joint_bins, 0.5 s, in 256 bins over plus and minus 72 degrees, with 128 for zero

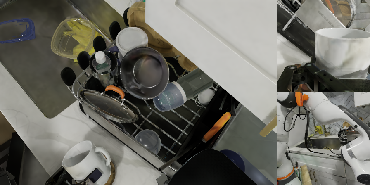R joints -7 26 -33 -127 108 82 -12, 595 -134 80, 73 69 -1, 51 -53 68, 80. Camera 692 -313 780, 3 46 -89, 100 -7 0

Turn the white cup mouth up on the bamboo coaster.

124 134 133 129 130 128 174 118
